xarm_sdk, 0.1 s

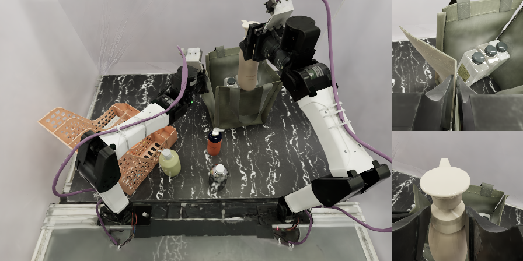R 427 -146 446, 93 35 -11, 35 -94 0, 46. L 444 -11 282, 92 -36 -18, -31 -92 23, 3. Camera -125 10 846, 51 2 -86, 0 -100 -2
right.set_servo_cartesian([426.7, -145.6, 446.1, -179.0, -83.7, 19.6])
right.set_gripper_position(433)
left.set_servo_cartesian([444.3, -10.6, 281.7, 128.2, -72.8, 31.8])
left.set_gripper_position(28)

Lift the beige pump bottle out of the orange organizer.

right.set_servo_cartesian([380.1, -204.5, 497.2, -2.4, -87.8, 197.0])
right.set_gripper_position(6)
left.set_servo_cartesian([444.4, -10.8, 279.5, 129.1, -72.5, 31.0])
left.set_gripper_position(0)
